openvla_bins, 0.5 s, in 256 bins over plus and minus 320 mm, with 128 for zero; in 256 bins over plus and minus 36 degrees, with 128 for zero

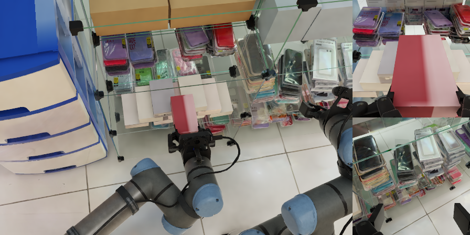R 410 -24 964, 17 -30 94, 96 28 -8, 88. L 32 28 1097, -16 -61 78, 99 -13 10, 65. Camera 1527, 4 -39 -92

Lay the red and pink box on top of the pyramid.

128 128 128 128 128 128 255 126 119 135 128 128 128 161
